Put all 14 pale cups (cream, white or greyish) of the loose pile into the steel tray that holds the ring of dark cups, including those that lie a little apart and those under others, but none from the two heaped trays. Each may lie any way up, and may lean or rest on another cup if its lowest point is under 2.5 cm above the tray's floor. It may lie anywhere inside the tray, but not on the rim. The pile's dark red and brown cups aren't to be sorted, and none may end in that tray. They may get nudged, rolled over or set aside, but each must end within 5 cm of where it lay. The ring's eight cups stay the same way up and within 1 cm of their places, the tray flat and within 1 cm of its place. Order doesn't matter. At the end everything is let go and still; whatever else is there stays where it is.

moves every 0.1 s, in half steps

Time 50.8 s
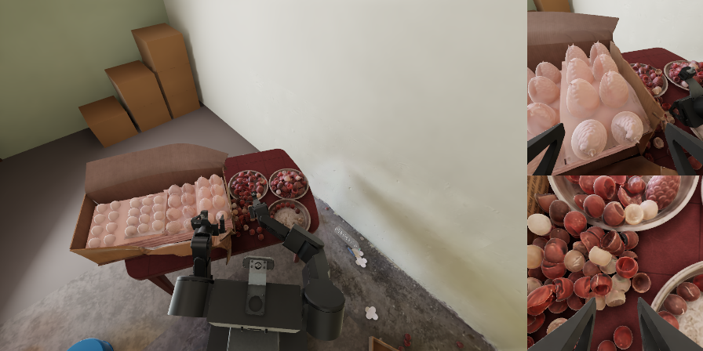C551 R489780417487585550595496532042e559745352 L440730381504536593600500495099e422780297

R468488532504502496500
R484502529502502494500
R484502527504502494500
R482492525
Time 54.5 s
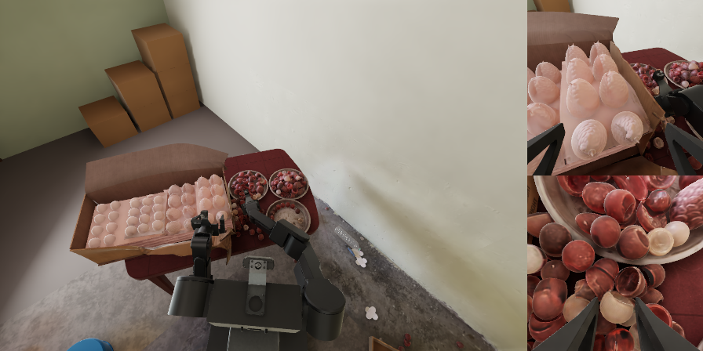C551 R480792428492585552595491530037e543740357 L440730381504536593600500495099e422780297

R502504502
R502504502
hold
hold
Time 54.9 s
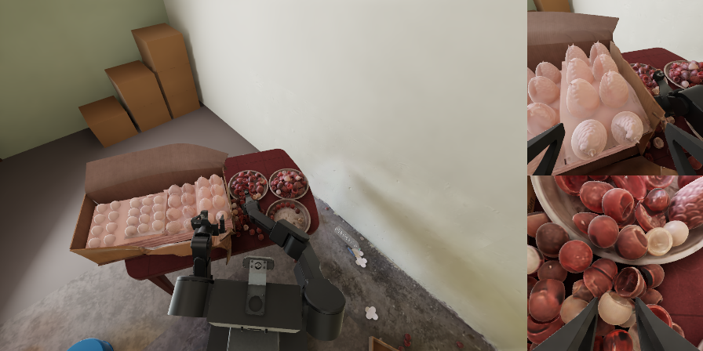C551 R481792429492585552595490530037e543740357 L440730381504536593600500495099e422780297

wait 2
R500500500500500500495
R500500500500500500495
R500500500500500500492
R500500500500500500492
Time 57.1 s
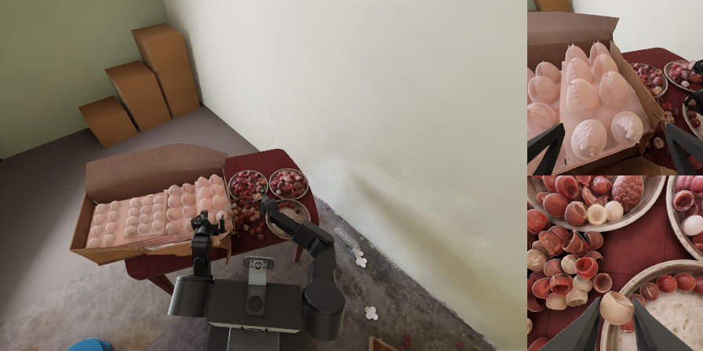C551 R505779421490586549594492534031e572738353 L440730381504536593600500495099e422780297

R578508462496496502500
R577506460
R577508460496498502500
R575508459494498502500
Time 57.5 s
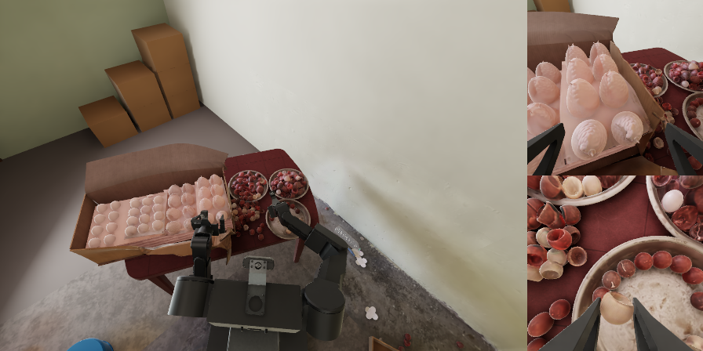C551 R519780415487587547593494536031e586738346 L440730381504536593600500495099e422780297

R579506460496498502500
R577506460
R581508460496498500500
R577510458494498500500
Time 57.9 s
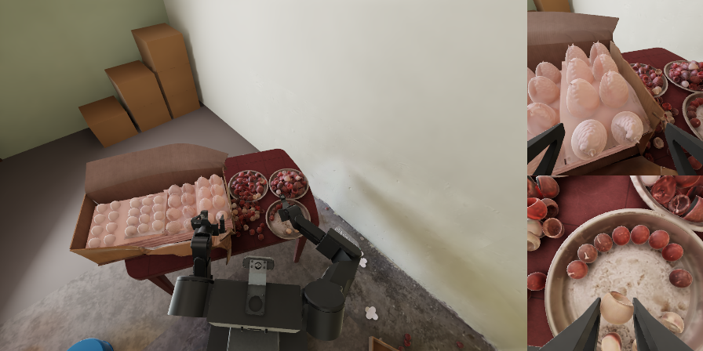C551 R532780410485588544592496539031e598737338 L440730381504536593600500495099e422780297

R580508462496500500500
R566528465
R550542470498500500500e531516452
R536550469e519520461
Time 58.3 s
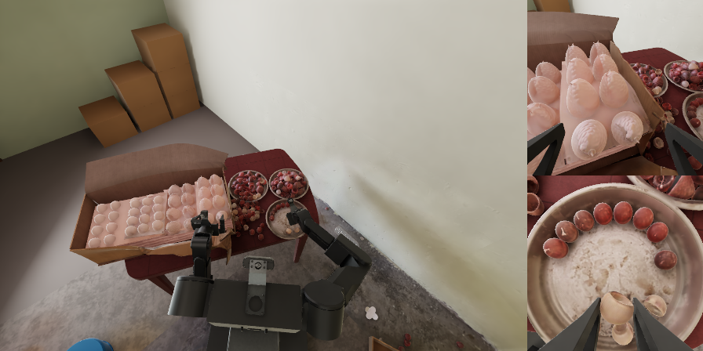C551 R541784405483588544591498541031e605736331 L440730381504536593600500495099e422780297

R536544477496502498500
R537526485
R533526492496504496500
R523532490
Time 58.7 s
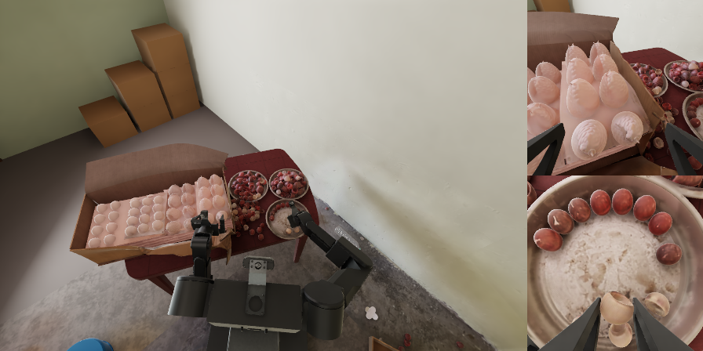C551 R543787405482588544591498541031e606738329 L440730381504536593600500495099e422780297

R523536488
R517536487
R515532489
R513530487
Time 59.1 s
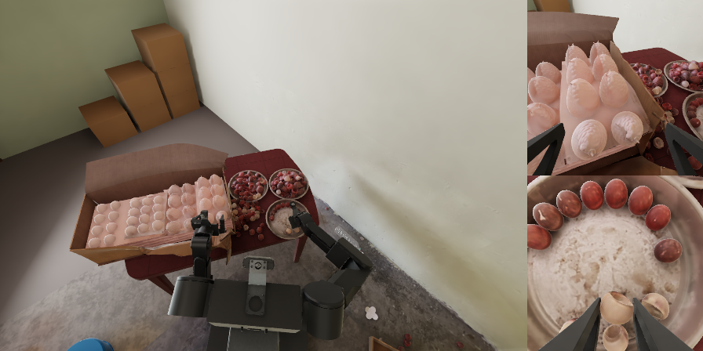C551 R545790405483588544592498540031e606739328 L440730381504536593600500495099e422780297

R513532487
R509530485
R509524487
R505518488
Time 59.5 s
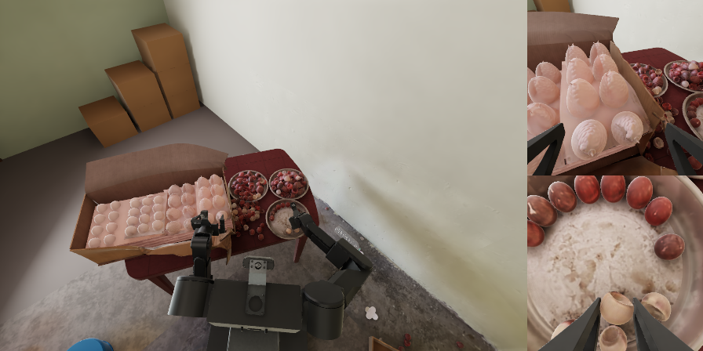C551 R545793405484589543592498540031e606739328 L440730381504536593600500495099e422780297

R505514488
R505514488
R505514488
R503512490
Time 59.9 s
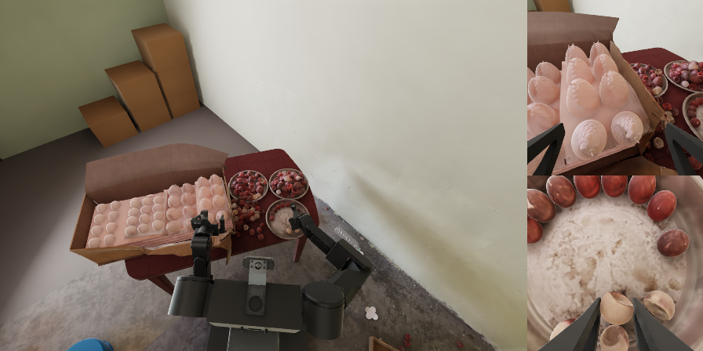C551 R545794404484589543592498540031e606739327 L440730381504536593600500495099e422780297

R506506496
R504500498
hold
hold
R500500500500498500514
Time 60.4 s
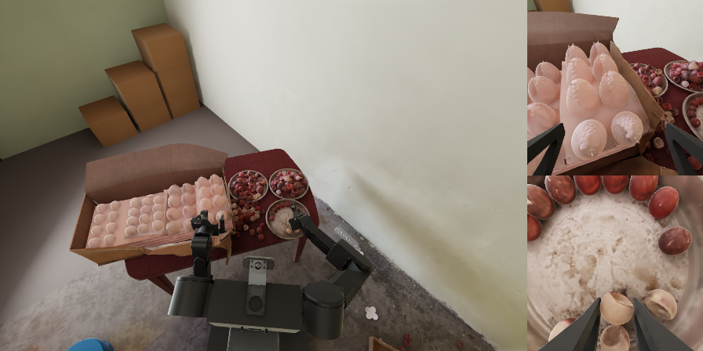C551 R545794403484589542592498540033e606740327 L440730381504536593600500495099e422780297

R500500500500500500509
hold
hold
hold
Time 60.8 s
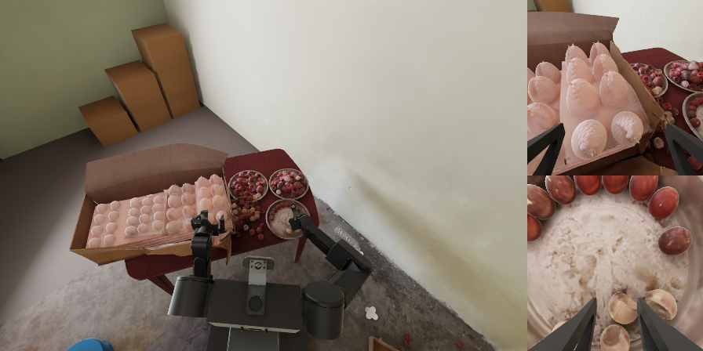C551 R545794404484589542592498540040e606740327 L440730381504536593600500495099e422780297

hold
R502466502
R506432504
R475430518506496506500
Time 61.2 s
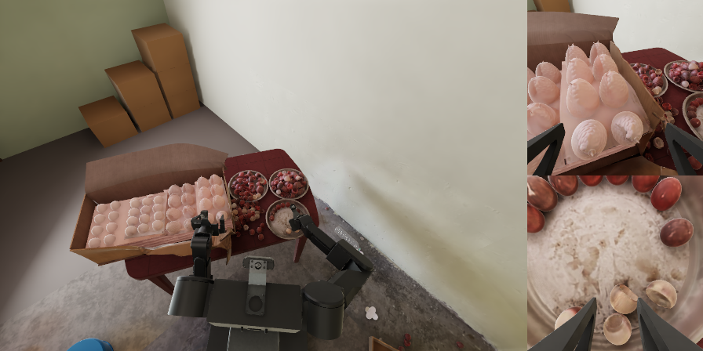C551 R546792402485591540592498540040e606739328 L440730381504536593600500495099e422780297

R447438538513494511500
R424460535509494513500
R433474523505494512500
R438476524507494512500
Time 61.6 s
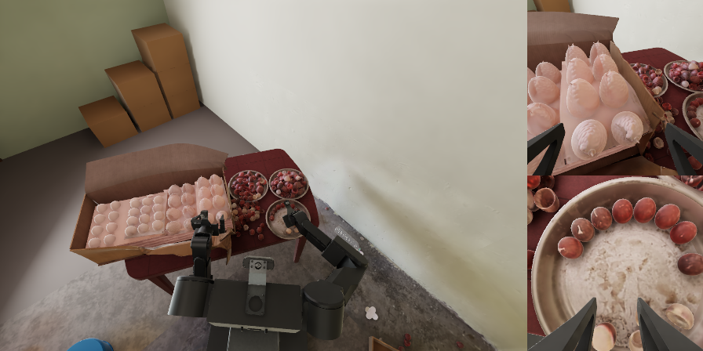C551 R535787405478588543590502544040e601740332 L440730381504536593600500495099e422780297

R440478532507496510500e462516525
R424480535505496512500e448522532
R440480526505498510500
R450488524505498508500
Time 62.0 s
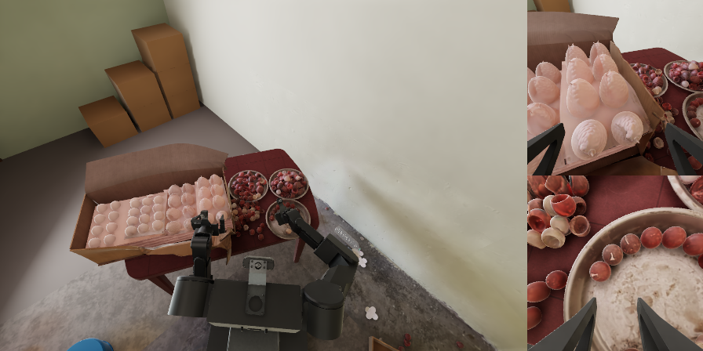C551 R523785408471585544588506547040e595744335 L440730381504536593600500495099e422780297

R446486530507496510500
R424486533505494512500
R444480526505496508500
R450478530505498508500
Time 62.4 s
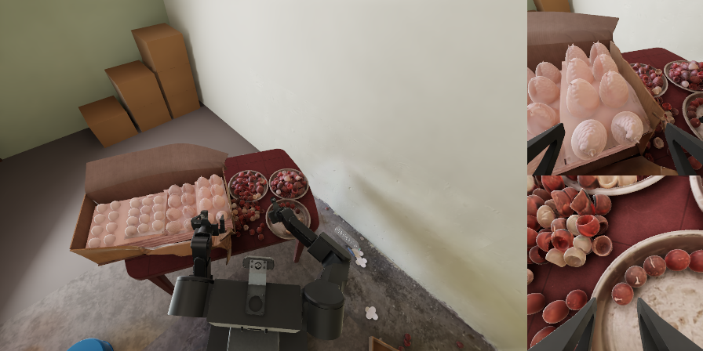C551 R513785411465582545587510549040e587746339 L440730381504536593600500495099e422780297

R442480534507498510500
R420480536507496512500
R440478524505494508500
R450480526504496506500
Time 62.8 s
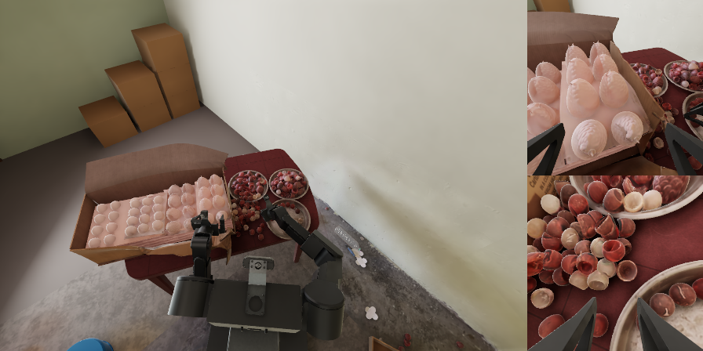C551 R501784415459579546584513552040e580748342 L440730381504536593600500495099e422780297

R444482534505498510500e453504521
R422482534505496512500e438506524
R442478524505498510500
R454484523504496506500
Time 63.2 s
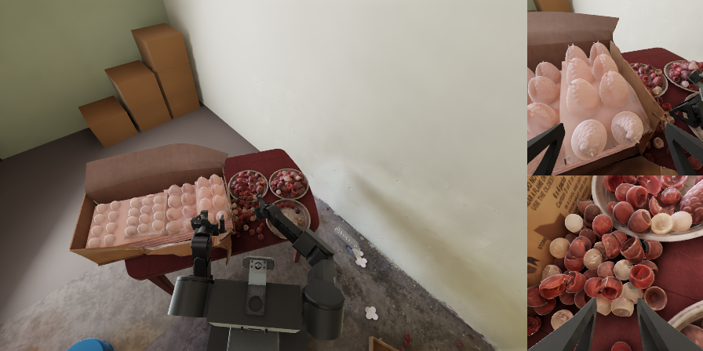C551 R490784417453575546582518555040e571749345 L440730381504536593600500495099e422780297

R446484534507496508500
R428482537505496510500
R442476524505496508500
R448478526505498508500
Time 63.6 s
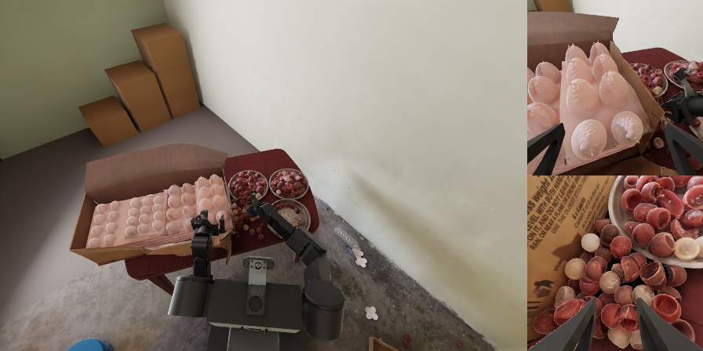C551 R479783421448571547579520558040e563749348 L440730381504536593600500495099e422780297

R444482530505498510500
R432482531503496510500
R441476522503496508500
R462486525502500506500
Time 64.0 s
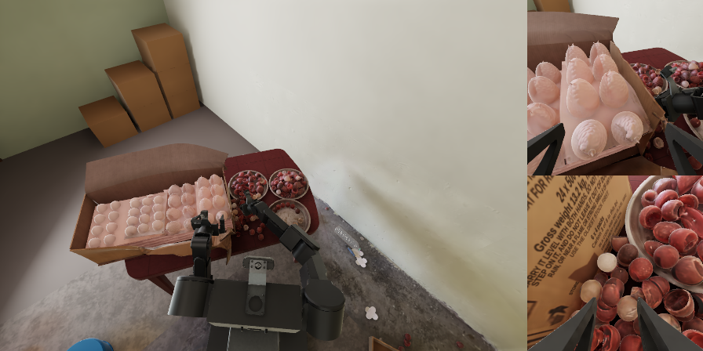C551 R469782424443567547576523560040e555748351 L440730381504536593600500495099e422780297

R472498524
R471502520500500504500
R467494518
R473490518
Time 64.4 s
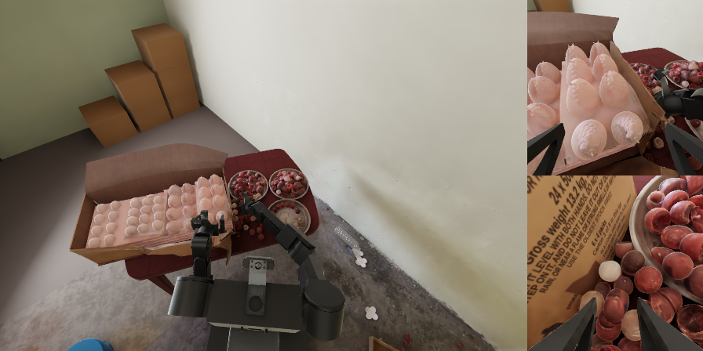C551 R465786426442566547576524560040e551747352 L440730381504536593600500495099e422780297

R477488518502498502500
R479486516
R481488515
R479486514502498504500
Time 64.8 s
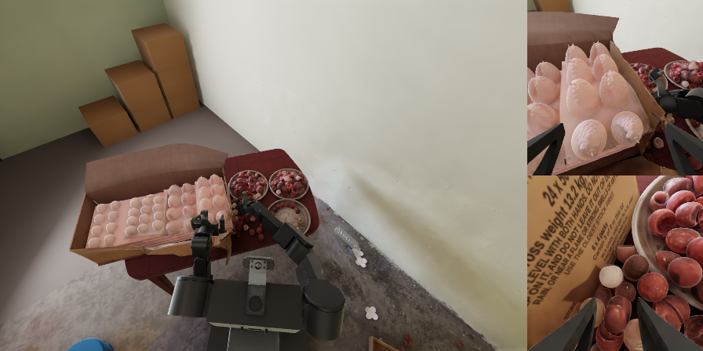C551 R463787427441566547575524561040e548746353 L440730381504536593600500495099e422780297

R477484512
R485484513
R489480513
R491478511
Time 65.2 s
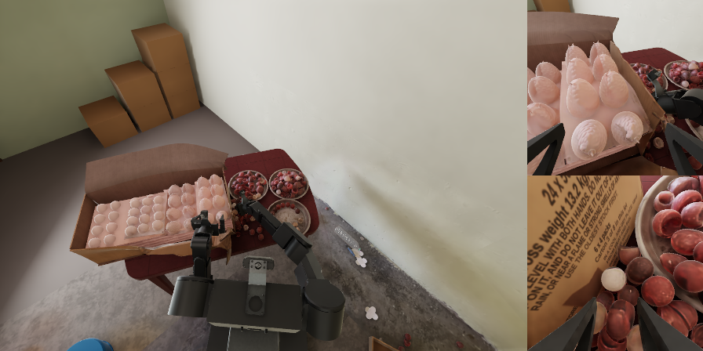C551 R462788427440566546575524562040e547746353 L440730381504536593600500495099e422780297

R489478511
R489478509
R491478511
R490480507
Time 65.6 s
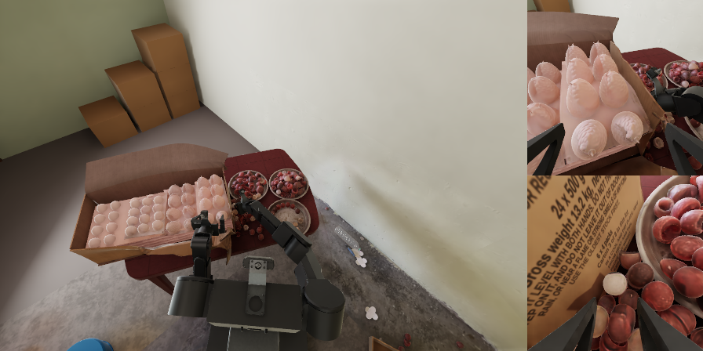C551 R461786428440565547575524562040e547745354 L440730381504536593600500495099e422780297

R494492502
R498498500
hold
hold
R496504502500502500495
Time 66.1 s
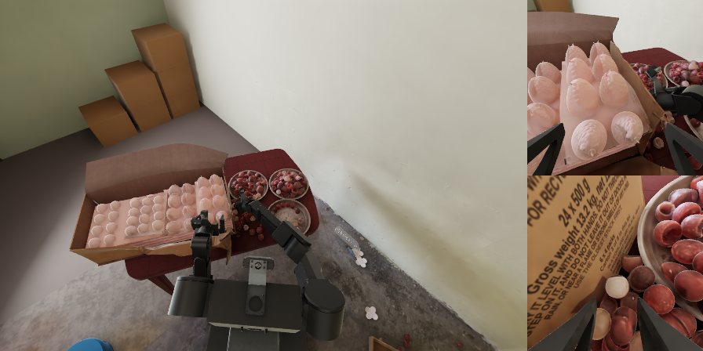C551 R460785429440564547574525562040e546744354 L440730381504536593600500495099e422780297

R494510502500500500495
R490512501500500500493
R494510502
R494508504
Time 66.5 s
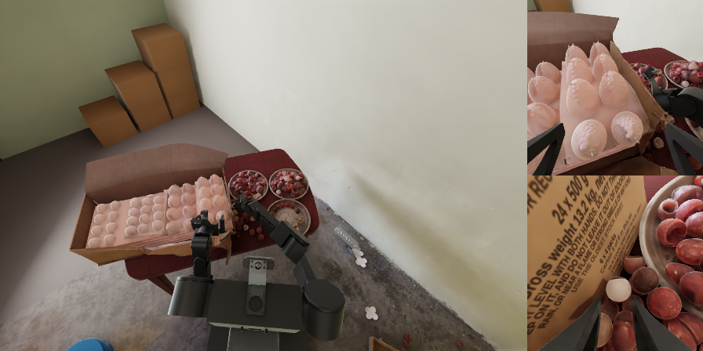C551 R459787429439564547575525562031e544744354 L440730381504536593600500495099e422780297

R494510506
R492512507
R492510507
R494512506e489482511
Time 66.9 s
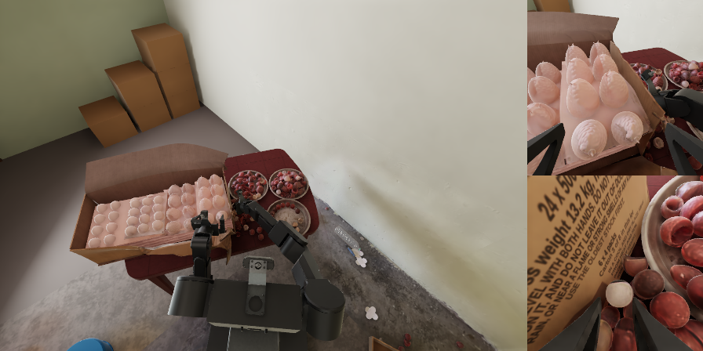C551 R457789430439564547574526561031e541743355 L440730381504536593600500495099e422780297

R494512506e489482511
R499510508
R496510506
R496508504
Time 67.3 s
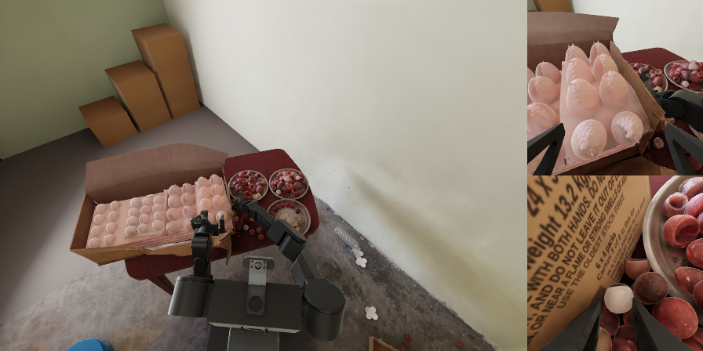C551 R456791431439564547575525562031e539741356 L440730381504536593600500495099e422780297

R496506506
R496506506
R496508506
R496508504
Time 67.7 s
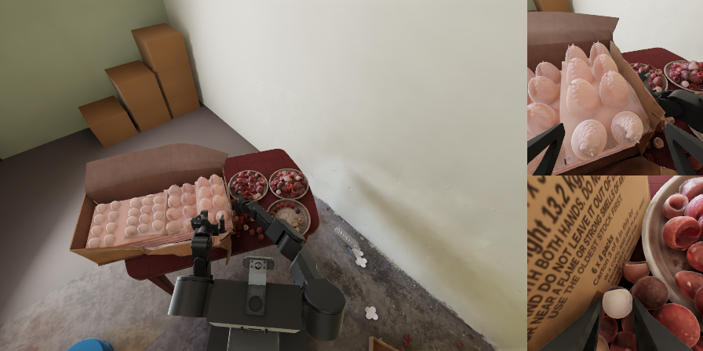C551 R455792432439564547575525562031e537740357 L440730381504536593600500495099e422780297

R498506500
R498504498
R498504498e498492504
R498504498
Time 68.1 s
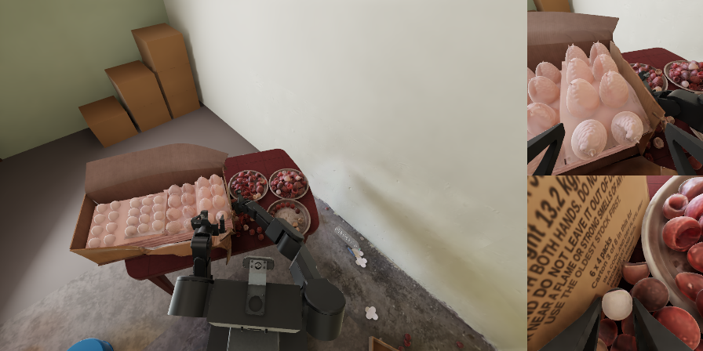C551 R455792433440564548575525561031e536739357 L440730381504536593600500495099e422780297

R500506496
R500504496
R500504496
R500504496
R500504496500498500495
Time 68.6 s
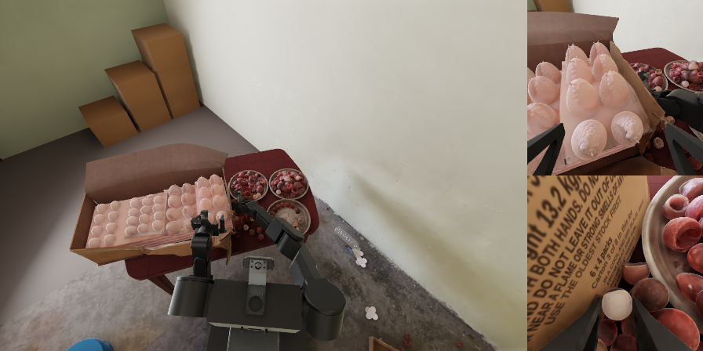C551 R455792433440564548575525561030e536738358 L440730381504536593600500495099e422780297

R500504496500498500495
R500504496500498500492
R500504496500498500495
R500504496500500500495
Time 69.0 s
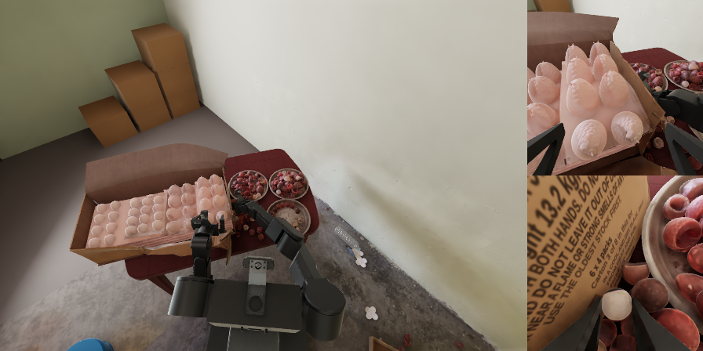C551 R455792433440564547575525562029e536738358 L440730381504536593600500495099e422780297

R504490502500500498506
R509474507
R517446509
R521414513
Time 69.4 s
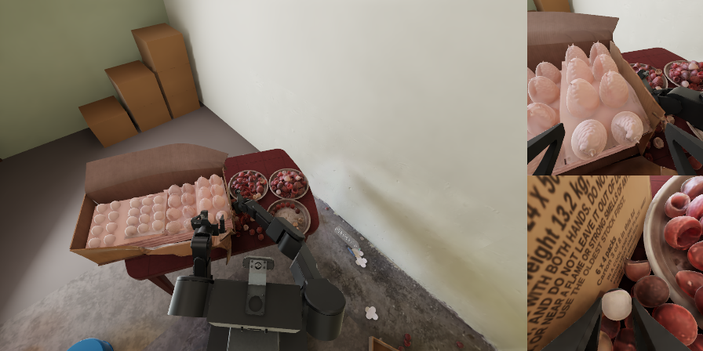C551 R455789431441567545575524561029e538738358 L440730381504536593600500495099e422780297

R517426517506500506500
R515454519506502506500
R513486509
R513494507
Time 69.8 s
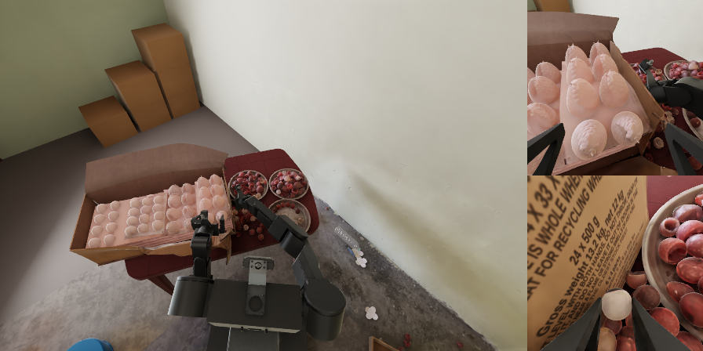C551 R456782433440565547574524563029e541737359 L440730381504536593600500495099e422780297

R515496507
R515496507
R512498505
R508500503
hold
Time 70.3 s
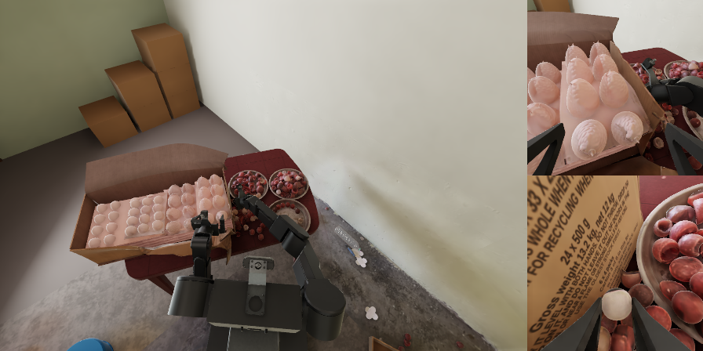C551 R457781434440564547575524562029e544737359 L440730381504536593600500495099e422780297

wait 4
R527498484498500496500
R554496470493502490500
R565498459493500490500
R535506463496498496500
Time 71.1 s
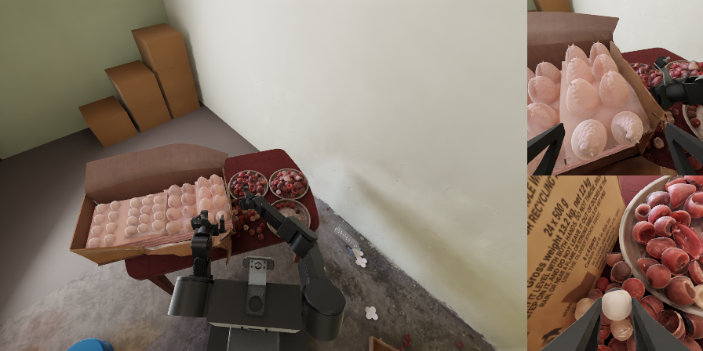C551 R469780430445570546578522559029e553739357 L440730381504536593600500495099e422780297

R525504460496496496500
R537506455493496492500
R557506454493498490500
R546512469495500492500
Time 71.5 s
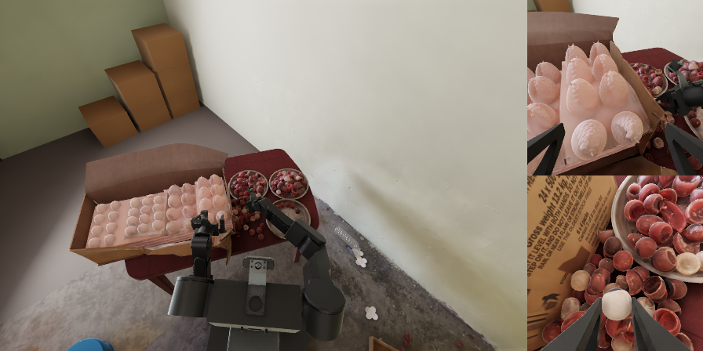C551 R478779424449574543579521558029e563741354 L440730381504536593600500495099e422780297

R535512463496498494500
R541512455493498492500
R557512450493498490500
R546516467495500490500
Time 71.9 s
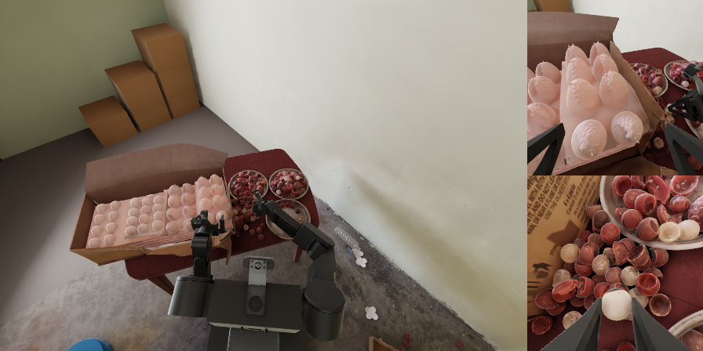C551 R489780418453578541581519556029e572742351 L440730381504536593600500495099e422780297

R538512465495498492500
R541510457493498490500e536516473
R559512452493498490500e548516465
R544514467494502494500
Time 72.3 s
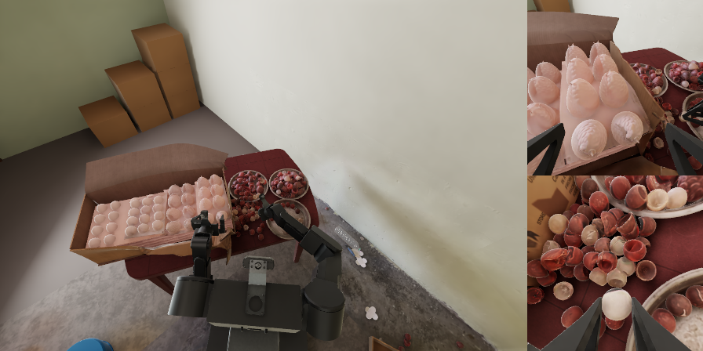C551 R497781411457583537581517556029e579743347 L440730381504536593600500495099e422780297

R542508471495500492500
R544502465493498492500
R561506458493500490500
R546512469495502492500
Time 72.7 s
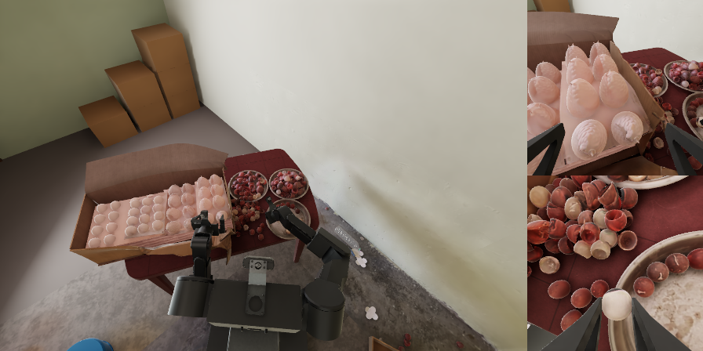C551 R509781405464587534583514554029e588741342 L440730381504536593600500495099e422780297

R540512465494500494500
R543510459491498493500
R563510453491500489500
R546512469493500492500
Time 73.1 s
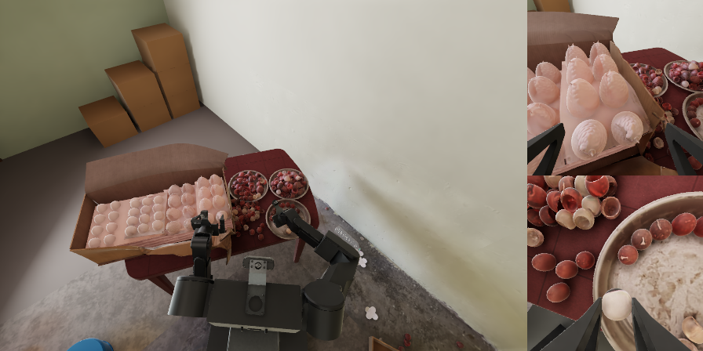C551 R518782400469590530584511553029e595740338 L440730381504536593600500495099e422780297

R528522472496498496500
R524532470494498496500
R532540468494500494500
R530534474494502494500
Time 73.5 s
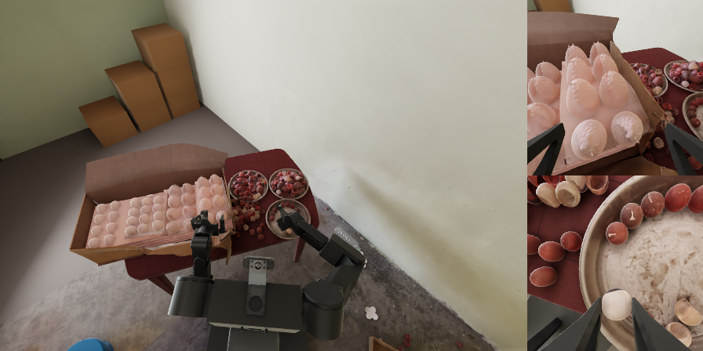C551 R525785395472592528584510553029e600739334 L440730381504536593600500495099e422780297

R519528479496500494500
R507520485
R503524488
R501526490
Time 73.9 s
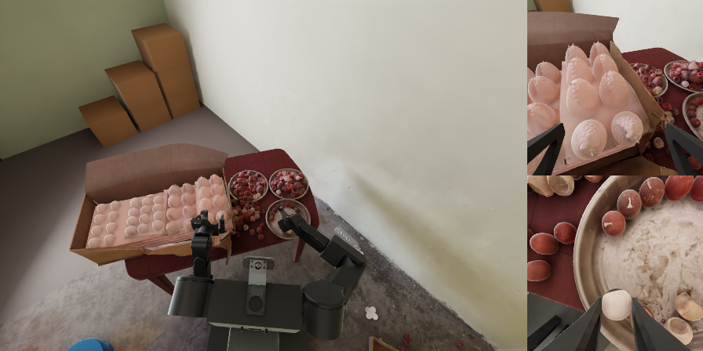C551 R527787394472592527584510553029e601740333 L440730381504536593600500495099e422780297

R503530490
R504532494
R504532496
R506534496
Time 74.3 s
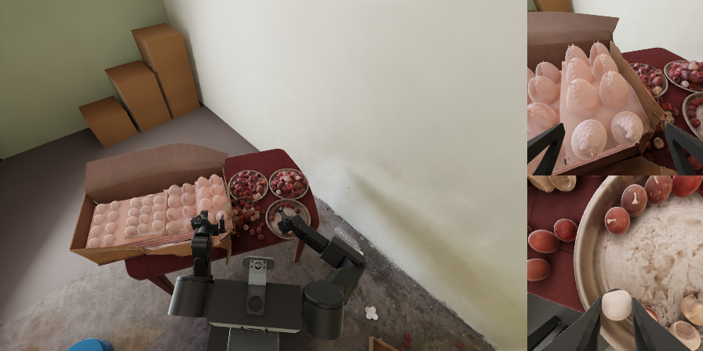C551 R526789393471592527584510554029e601740332 L440730381504536593600500495099e422780297

R506530496
R504526494
R502520498
R502518498
R502518496
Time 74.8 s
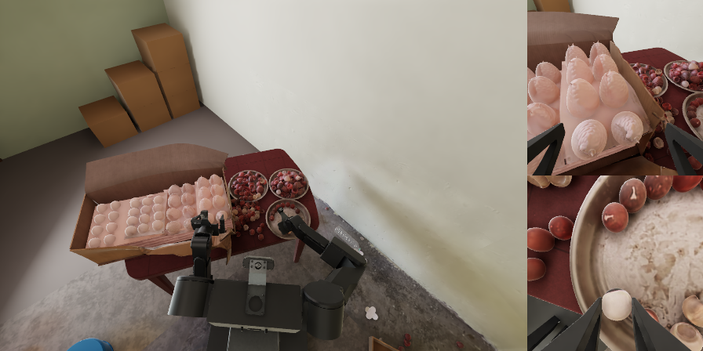C551 R527791393472592527584510553029e601741332 L440730381504536593600500495099e422780297

R502518496
R498516496
R498508498
hold
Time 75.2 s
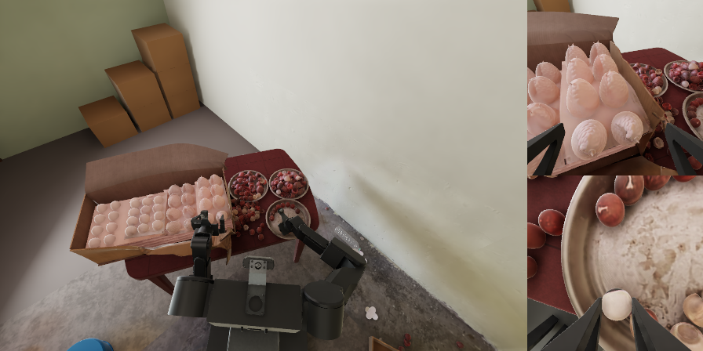C551 R528793393473593526584509553029e601741331 L440730381504536593600500495099e422780297

R496500500
R496500500
hold
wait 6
R500500500500500500514
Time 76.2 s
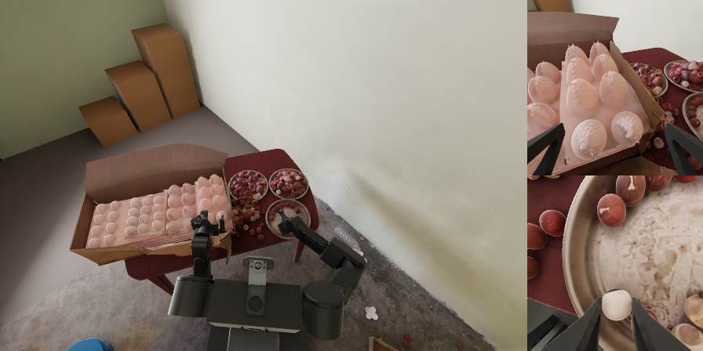C551 R527793393473593526584509553031e601741331 L440730381504536593600500495099e422780297

R500500500500500500513
R500500500500500500508
hold
hold
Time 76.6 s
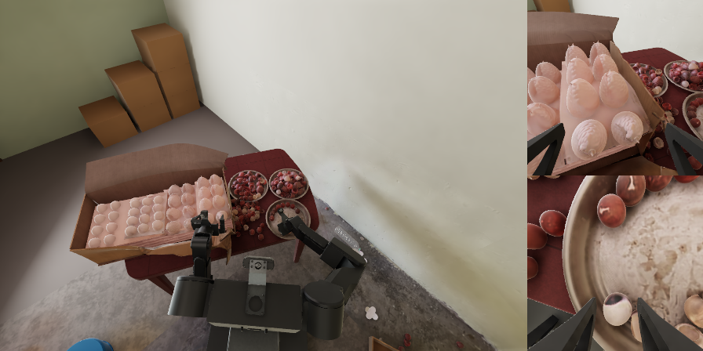C551 R527793393473593526584509553041e601741331 L440730381504536593600500495099e422780297

hold
R504464504
R507430508
R475430514
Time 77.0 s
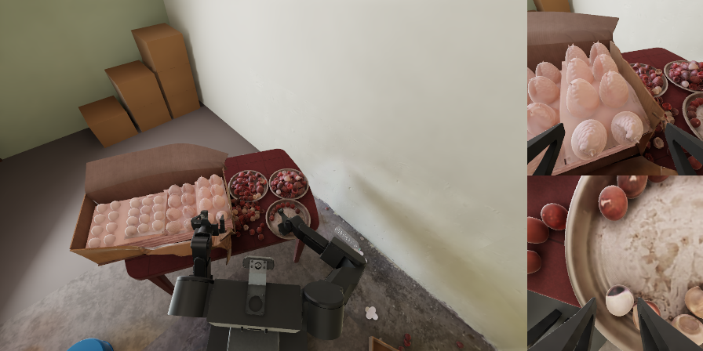C551 R528790392475594523585510552041e600741333 L440730381504536593600500495099e422780297

R441438522510496501500
R419464514506492500500
R436476505504492502500
R449480510506496498500
